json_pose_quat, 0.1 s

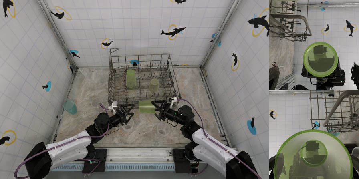R 220 -78 238, 49 87 -6, -4 -4 -100, 82. L 200 44 231, 57 -82 -7, 3 -6 100, 94. Camera -171 15 971, 57 2 -82, 0 -100 -2
{"right": {"position": [0.220, -0.078, 0.238], "rotation": [0.666, -0.701, 0.190, -0.171], "gripper": 0.082}, "left": {"position": [0.200, 0.044, 0.231], "rotation": [0.650, 0.698, 0.217, 0.207], "gripper": 0.094}}

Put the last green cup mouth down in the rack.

{"right": {"position": [0.215, -0.077, 0.240], "rotation": [0.676, -0.693, 0.183, -0.173], "gripper": 0.077}, "left": {"position": [0.198, 0.047, 0.240], "rotation": [0.665, 0.682, 0.220, 0.210], "gripper": 0.095}}
